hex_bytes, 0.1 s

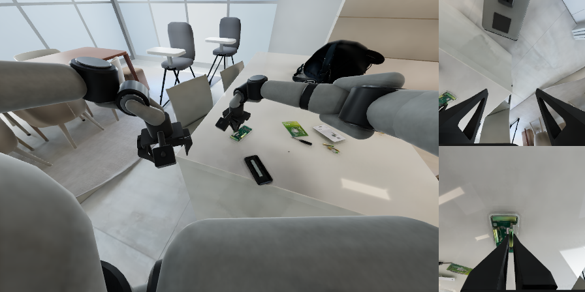R 73 423 529, 6 100 6, -75 1 66, 7. L -146 332 291, 1 100 -1, -95 1 -32, 89. Base. Camera 459, 0 71 71, 100 0 0

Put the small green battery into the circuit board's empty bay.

7F98078068067F1808FFF80080080080080080001F800800800
